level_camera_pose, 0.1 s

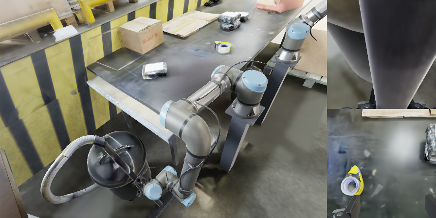R 612 324 1444, -37 87 33, 68 1 73, 88. L -278 1134 402, -41 81 41, 63 -7 77, 35. Camera 753, -9 72 69, 99 12 0
R653581611463587533568501573088 L431783351459581541563493577035

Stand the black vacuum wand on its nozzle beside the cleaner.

L430784351460582541563492577000
